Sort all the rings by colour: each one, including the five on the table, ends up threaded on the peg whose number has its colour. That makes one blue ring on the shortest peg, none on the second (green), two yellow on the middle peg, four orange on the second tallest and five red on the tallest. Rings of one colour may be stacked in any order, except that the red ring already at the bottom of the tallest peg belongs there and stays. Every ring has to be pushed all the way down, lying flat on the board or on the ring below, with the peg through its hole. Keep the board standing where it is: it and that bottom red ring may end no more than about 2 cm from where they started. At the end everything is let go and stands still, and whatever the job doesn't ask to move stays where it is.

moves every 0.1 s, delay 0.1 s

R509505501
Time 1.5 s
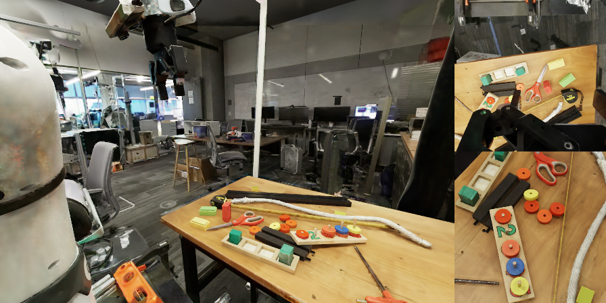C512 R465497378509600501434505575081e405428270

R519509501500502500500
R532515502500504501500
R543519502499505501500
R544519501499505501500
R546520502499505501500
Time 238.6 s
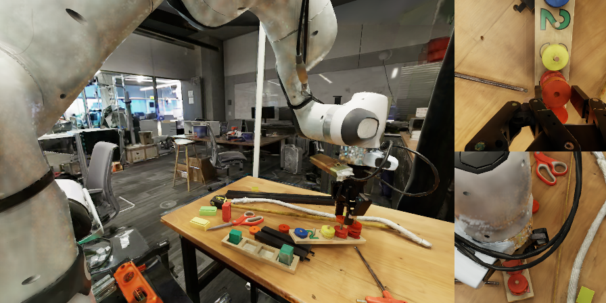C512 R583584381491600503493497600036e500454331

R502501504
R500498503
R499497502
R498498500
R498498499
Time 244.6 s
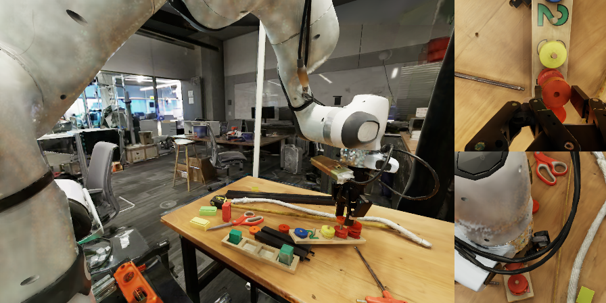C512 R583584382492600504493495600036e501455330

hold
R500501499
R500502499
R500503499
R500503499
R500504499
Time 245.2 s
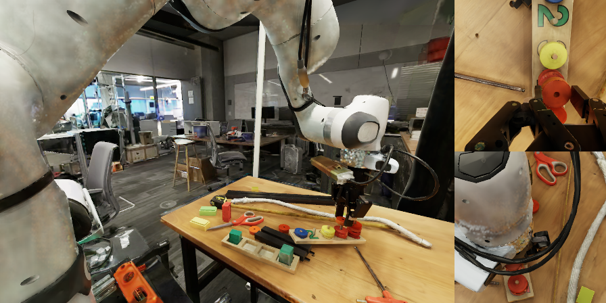C512 R583585382491600504493495600036e501455330

R500503499
R500504499
R500504499
R502506500
R504508500
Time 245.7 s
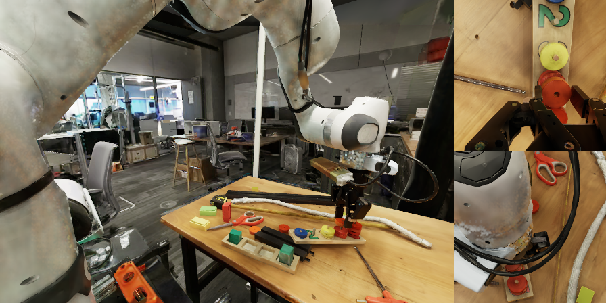C512 R583586382491599504493496600036e501456331

R505508501501500498490
R505509501
R504510501
R504509501
R504508501
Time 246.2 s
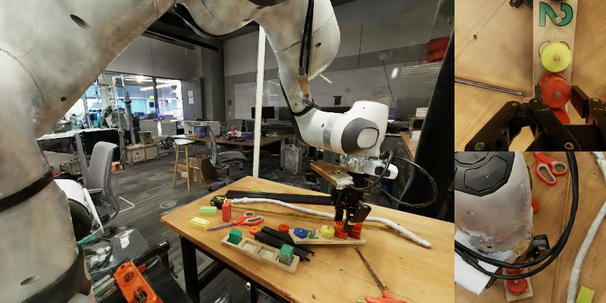C512 R583589382490599504494496600036e502458331

R504507502
R504506502
R504506502
R504507502
R503508502
R500500500500500500490
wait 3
R500500500500500500514
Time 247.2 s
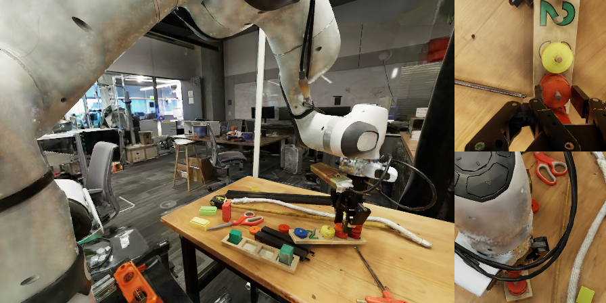C512 R583590382490599504494496600036e502459331

R500500500500500500513
R500500500500500500513
R500500500500500500507
hold
hold
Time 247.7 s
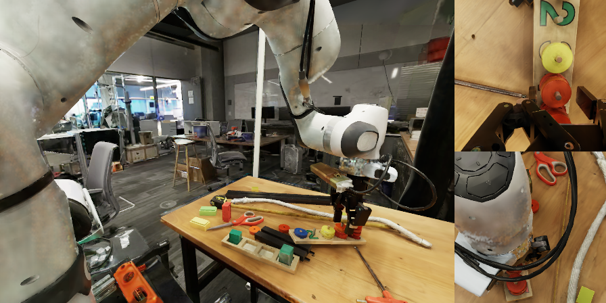C512 R583590382490599504494496600049e502458331

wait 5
R499491499
R499482498
R492474500499498500500
R485468502
R472468508499495498500
R459472512499493497500
R459479509499493497500
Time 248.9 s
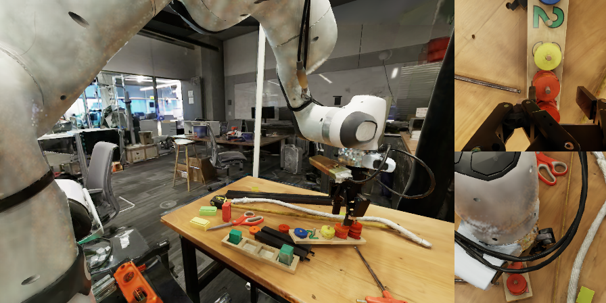C512 R581584384491599504492496600049e500455331

R455486510499492495500
R454492509499491493500
R454495508499490493500
R451498508499490493500
R449500509499490493500
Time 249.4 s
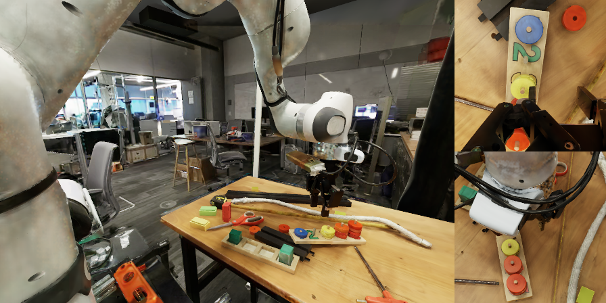C512 R567582392494600502482497598049e493448334

R450501508499490493500
R453504507499491494500
R459505506499492495500
R466505503500493495500
R474502501500495496500
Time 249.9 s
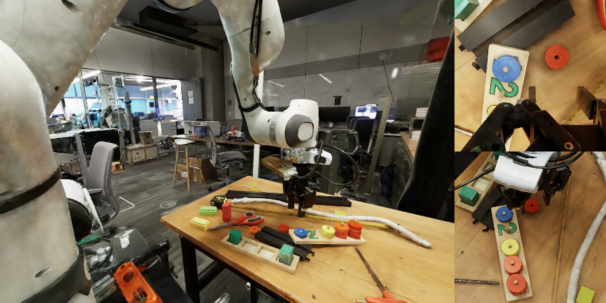C512 R552586397498600500472499596049e487445337

R482503498500496496500
R487503497500497496500
R491504497501497496500
R493505497501497497500
R493506497500497497500
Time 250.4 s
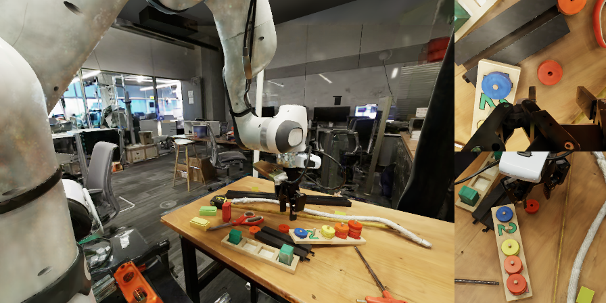C512 R547589398499600500470500595049e486445339

R494507498500497497500
R493506498500497498500
R492505497
R493503497
R494501498
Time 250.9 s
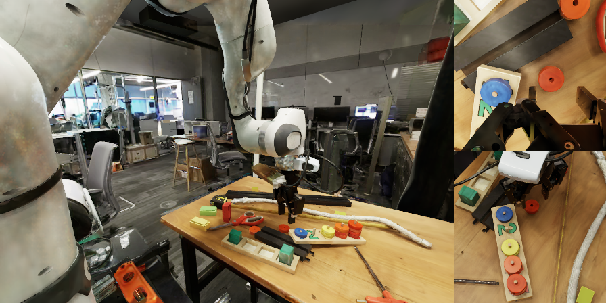C512 R545591398499600500469500595049e486445339

R495500499500498498500
R496499499500498498500
R496499499
R497498499
R498497499
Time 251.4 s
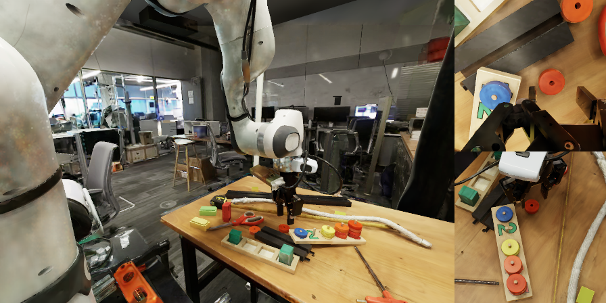C512 R545592397500600499468501595049e486445340

R499496499
R499496499
R499496499
R499497499
R499498500
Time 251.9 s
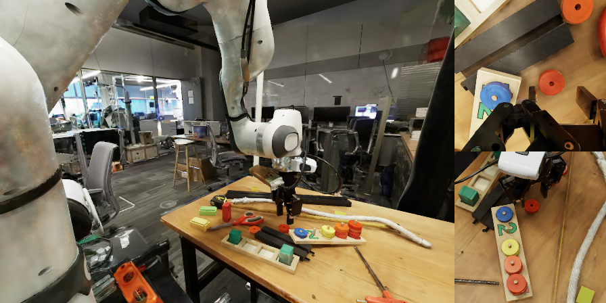C512 R544592397501600500467501595049e486445339

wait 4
R501507501
R502512502501500500500
R502512502
R502516502
R503519503
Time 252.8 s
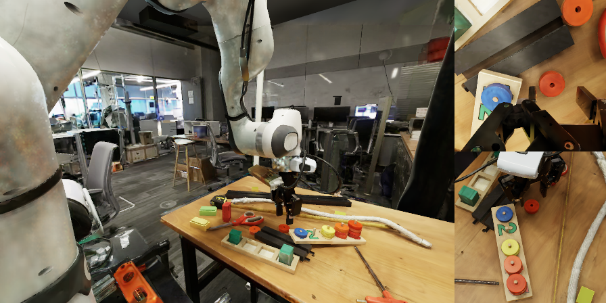C512 R544592397501600499467501595049e486445339

R504519503
R504520504
R505519504
R506518505
R507515505
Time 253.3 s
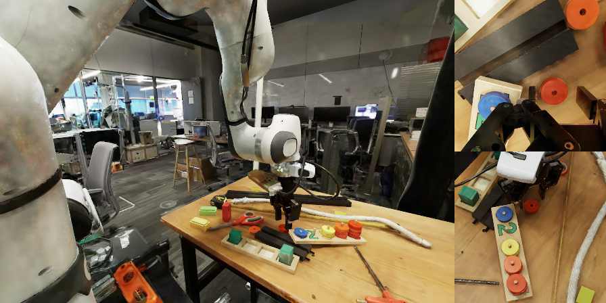C512 R543596396500600499467501595049e487446340

R506513504
R506511504500500500500
R506510504
R506509504
R507509504
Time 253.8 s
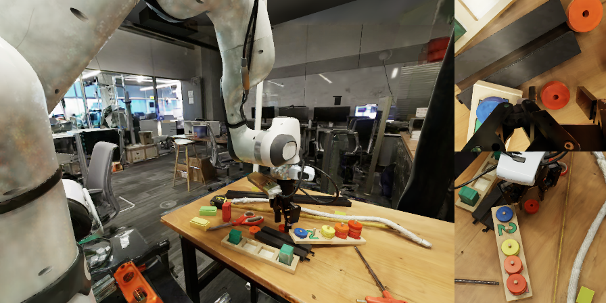C512 R542597396500600499467501595049e487448341

R507508504
R507508504
R506508504
R505506503
R504504501
R502501500
hold
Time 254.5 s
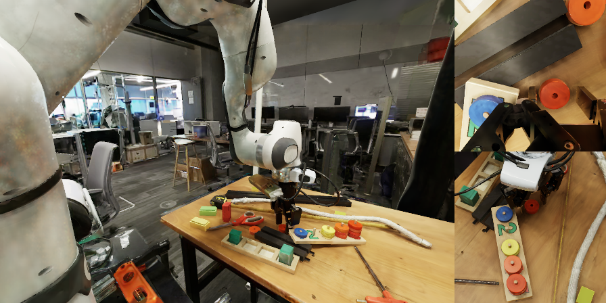C512 R544600397500600500468500595049e489450342

R501498498
R500498498
R500498498
R499498499
R499498499
R499498499
R499498499
R499498499
R499498499
R499498499
R499498499
R499498499
R499498499
R498499499
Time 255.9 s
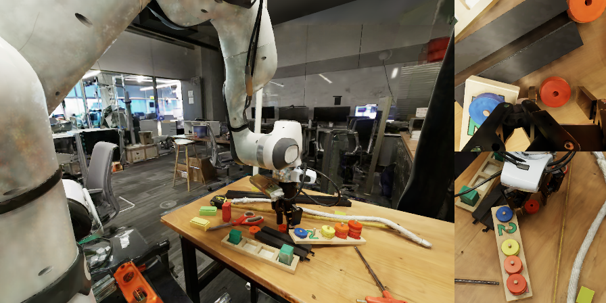C512 R544600397500600500468500595049e489450342

R498499498
R498500498
hold
hold
hold
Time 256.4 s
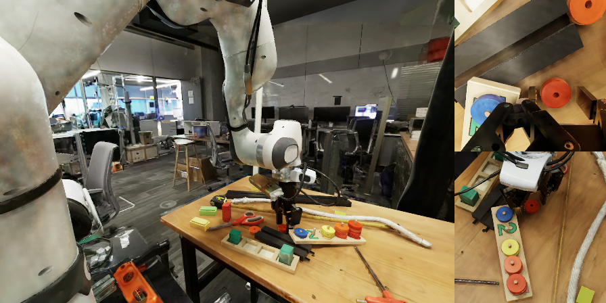C512 R544600397500600499468501595049e488450342

hold
hold
R501500501500499500460
R501500501500499500460
R501500501500499500460
R501500501500500500464
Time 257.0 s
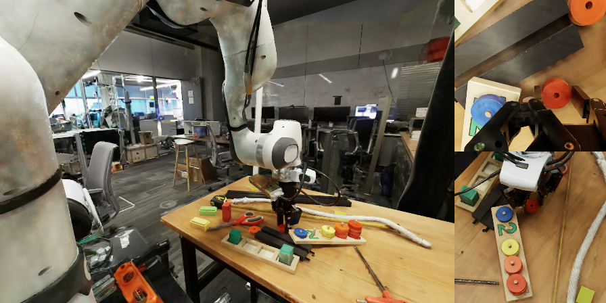C512 R544599397500600499467501594036e488450342

R500500500500500500465
R500501500500500500465
R500501500500500500465
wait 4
R499492499
R498483498499500501490
R505469496499502502490
R511458493499503502490
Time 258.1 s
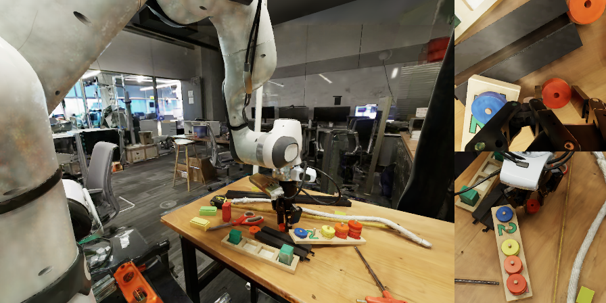C512 R544598397500600499467501594035e488449341

R528451488500506503490
R542450484501509504490
R548459483502510505490
R547470486502510505490
R544480490502509505490
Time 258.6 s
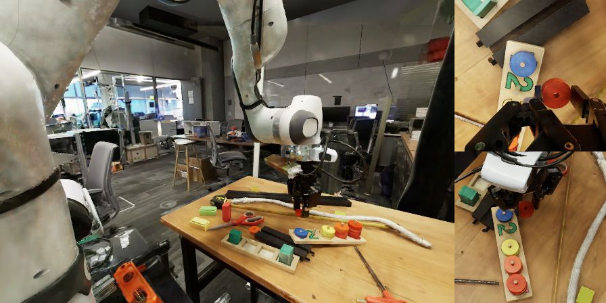C512 R557582391499600499474501597035e487443334

R528490498502507505490
R529495501502506505490
R533498501502507505490
R541499499503508505490
R535502500503506505490
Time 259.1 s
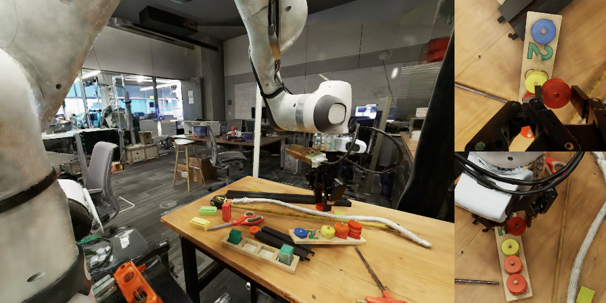C512 R570575386497600499483500598035e491443331

R538504500503506504490
R541506501503506504490
R543506503504506504490
R534507506504505503490
R531511507504504503490
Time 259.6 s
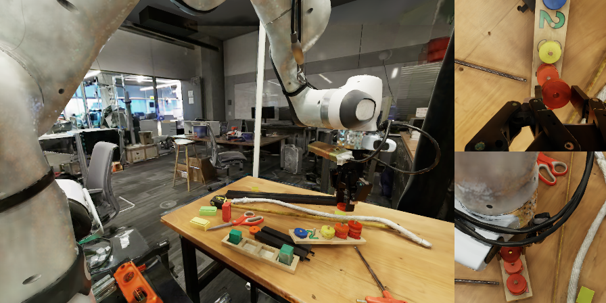C512 R584573381495600501490499599035e496449329

R527514508504503503490
R525515509504503503490
R519514509503502502490
R513516509503502502490
R507517510503501503490
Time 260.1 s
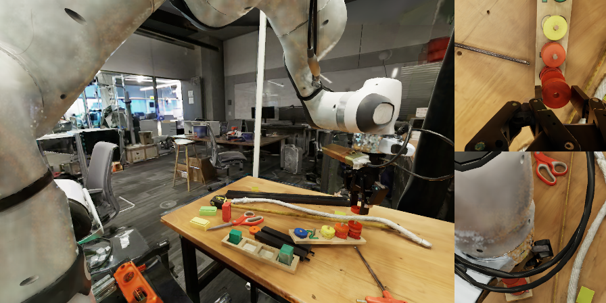C512 R592576380495600502493497600035e501455329

R504517510503501503490
R503517510503501503490
R503516509503501502490
R503515509503501502490
R502512508502501502490
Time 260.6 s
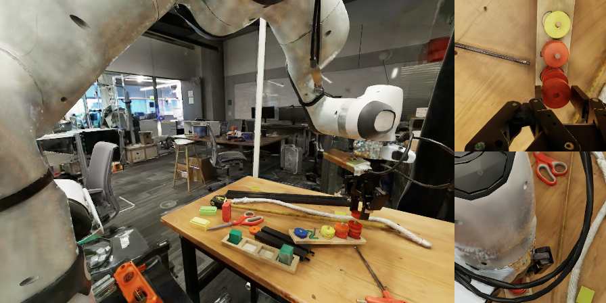C512 R593580381494600502493497600035e503458330

R501510507502502503490
R501509507502502502490
R501507507502502502490
R501506507502502502490
R502506507502502502490
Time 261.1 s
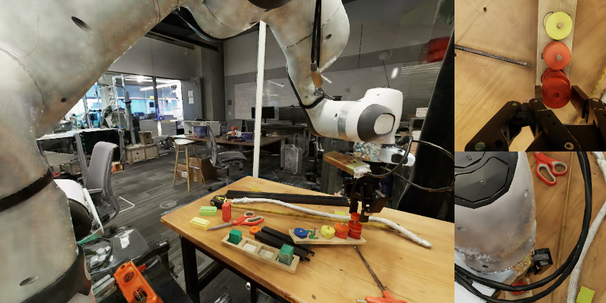C512 R592581380493600502493497600035e503459330

R502506507502502502490
R502506507502502502490
R501506506
R501504505
R501503503
hold
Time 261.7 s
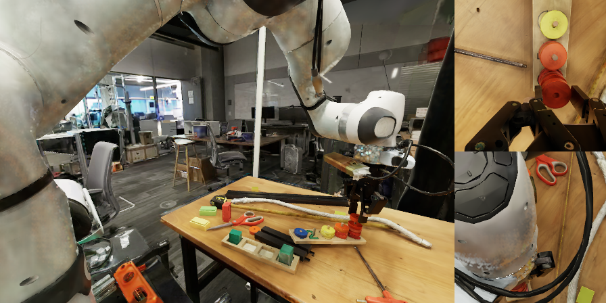C512 R593583382492600504495496600035e504461331

hold
hold
hold
hold
hold
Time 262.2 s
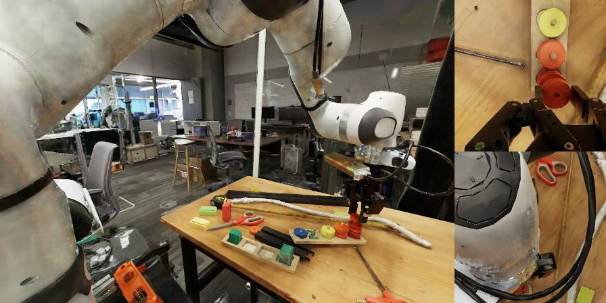C512 R593583382492600504495495600035e504462331

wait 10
R498499499
R498500499
R498499499
R498499499
hold
hold
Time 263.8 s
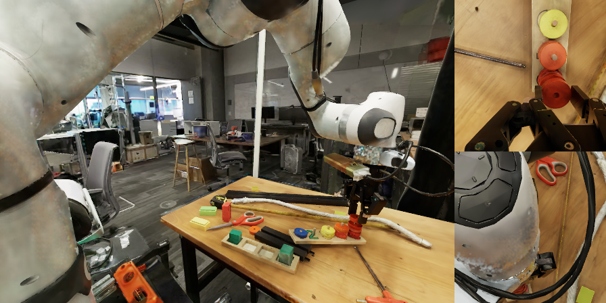C512 R593583382491600504495496600035e504462331

hold
hold
hold
hold
hold
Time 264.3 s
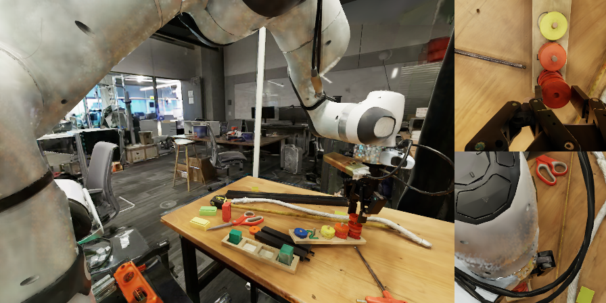C512 R592582382492600504495496600035e504461331

hold
R502501501
R503501501
R503501501
R503501501
R502501501
R502501501
R502501501
R502501501
R502501501
R502501501
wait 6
R501502500
R500502500
hold
hold
hold
hold
